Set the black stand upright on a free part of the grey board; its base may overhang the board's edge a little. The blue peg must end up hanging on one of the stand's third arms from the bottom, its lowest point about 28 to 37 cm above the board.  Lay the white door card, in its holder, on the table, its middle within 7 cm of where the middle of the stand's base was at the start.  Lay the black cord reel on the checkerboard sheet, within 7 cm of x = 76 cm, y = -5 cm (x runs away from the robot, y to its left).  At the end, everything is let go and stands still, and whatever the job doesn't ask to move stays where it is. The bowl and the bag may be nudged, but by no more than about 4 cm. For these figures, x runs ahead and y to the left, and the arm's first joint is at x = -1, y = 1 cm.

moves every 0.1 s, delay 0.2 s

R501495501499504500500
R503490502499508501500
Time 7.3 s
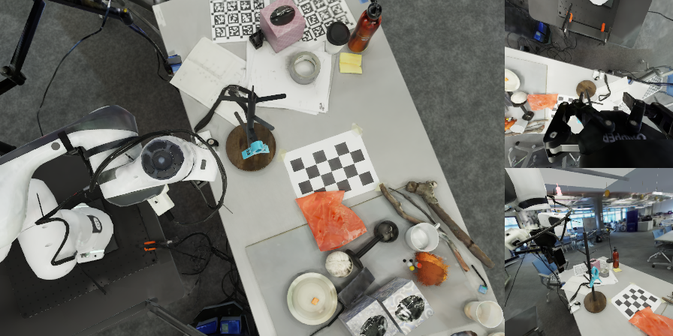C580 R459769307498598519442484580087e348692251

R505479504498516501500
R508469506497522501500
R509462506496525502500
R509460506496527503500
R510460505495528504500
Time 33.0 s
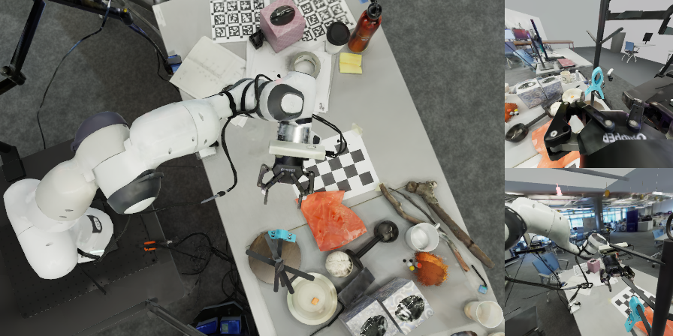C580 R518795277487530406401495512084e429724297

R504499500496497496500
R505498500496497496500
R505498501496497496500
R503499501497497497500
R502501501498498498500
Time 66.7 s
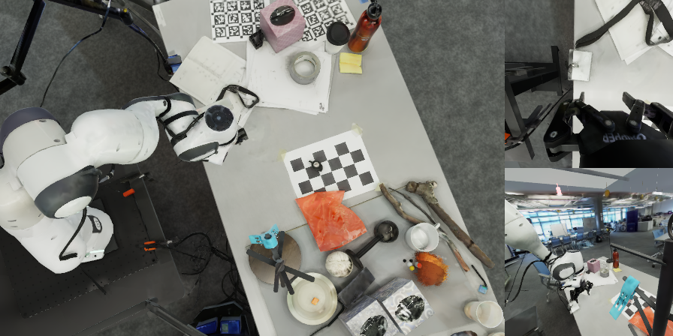C580 R473849330498600499592503540086e403701293

R481505502500506498500
R483505503500505498500
R488503503501504497500
R496500502501504497500
R500499502501503498500
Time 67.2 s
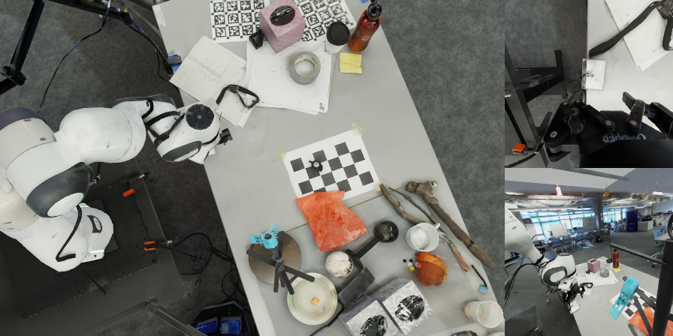C580 R461852331498600498593503536086e399699293

R502499502501503498500
R502500503501503498500
R502500504501503498500
R501501505501503498500
R501501505501503498500
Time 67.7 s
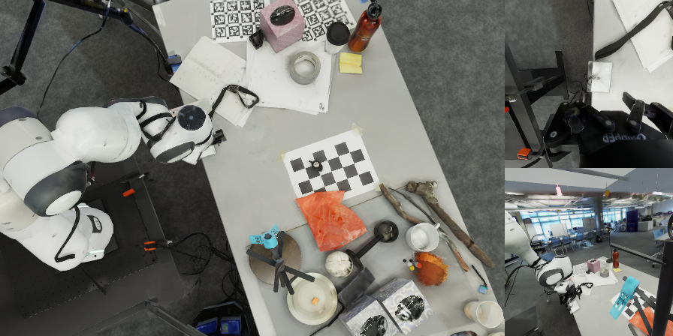C580 R458853331498600498594503535086e398699293

R502500505501503498500
R505499505502503498500
R508498505502502498500
R509497505502502498500
R510497505502502499500
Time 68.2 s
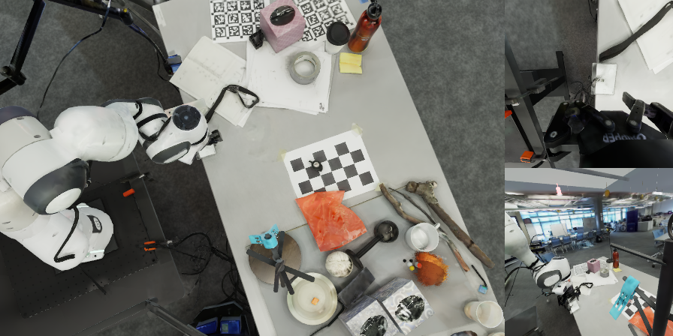C580 R456854331498600498594502534086e398699294

R510497505501502499500
R509497504
R508498504
R507499503
R504500502
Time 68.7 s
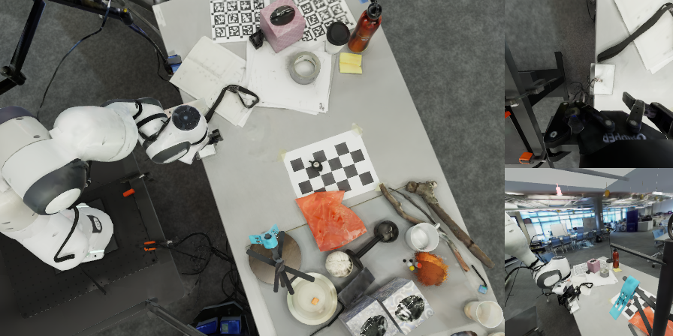C580 R458853332500600499594501533086e398699293

R501501501
R499502500
R498503499
R499503499
R499503499
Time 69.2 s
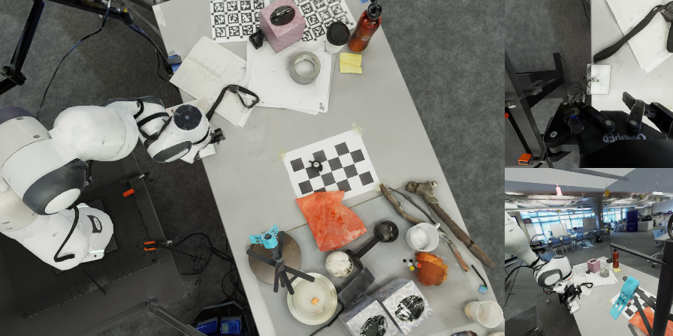C580 R458853332500600500595500532086e398699294

R500502499
hold
hold
hold
hold
